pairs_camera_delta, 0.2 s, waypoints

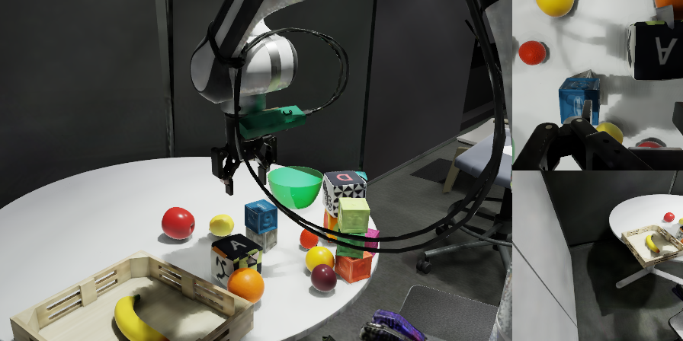R -20 36 1010, 2 92 40, -82 25 -51, 78. Camera 580, 0 -93 -36

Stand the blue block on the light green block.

position x=+20 y=-2 z=+47 rotation rx=-2.5 ry=-1.4 rz=+0.8 grip=+1
